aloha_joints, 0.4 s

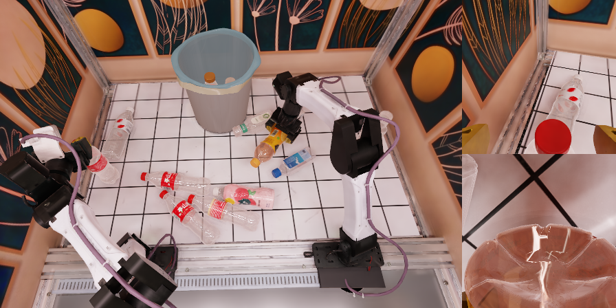R joints 21 126 106 -68 -8 58, 400 -140 72, -3 13 -99, -62 -78 -9, 56. L joints 49 49 40 -13 31 12, 263 472 271, 91 26 -32, 27 -96 -1, 65. Camera -107 26 855, 49 1 -87, -2 -100 -2
[0.851, 0.848, 0.703, -0.230, 0.542, 0.209, 0.67, 0.364, 2.206, 1.853, -1.195, -0.135, 1.007, 0.58]

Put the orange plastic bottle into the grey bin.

[0.749, 0.769, 0.893, -0.596, 0.787, 0.508, 0.67, 0.385, 2.074, 1.838, -1.233, -0.490, 1.185, 0.46]
